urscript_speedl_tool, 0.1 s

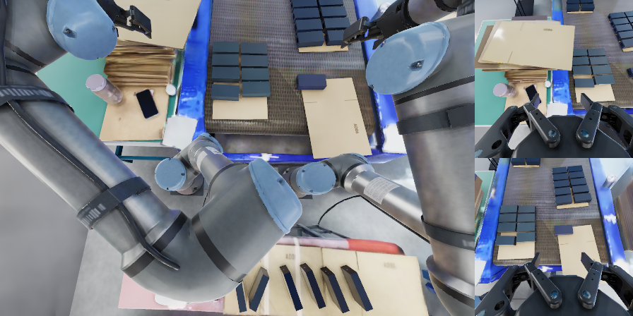R 353 369 420, 1 89 45, 100 1 -4, 88. L -295 352 441, 1 87 49, 100 2 -4, 88. Camera 911, 0 98 22, 100 0 0

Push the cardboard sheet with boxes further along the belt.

speedl(in_tool([-0.030, -0.071, 0.060, -0.09, -0.09, 0.37]), a=5) # right
rq_move(82) # right
speedl(in_tool([-0.058, -0.080, -0.009, -0.02, -0.11, 0.00]), a=5) # left
rq_move(76) # left
